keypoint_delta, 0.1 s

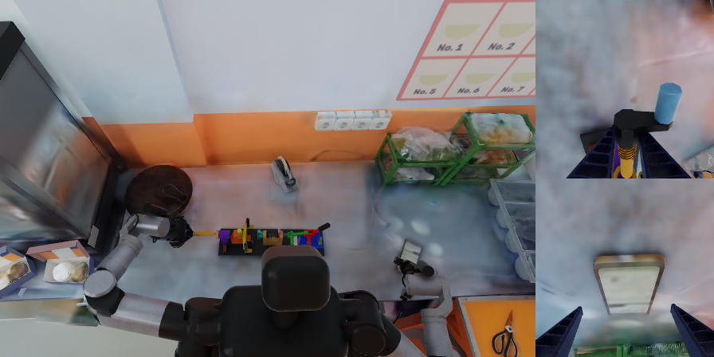R 608 1264 357, 25 88 40, -87 2 50, 90. L -322 1220 480, 22 94 26, 0 -27 96, 24. Camera 1320, 1 85 53, 100 -1 0

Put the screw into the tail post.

R500500500504500498496500502 L504500498499506477499494522
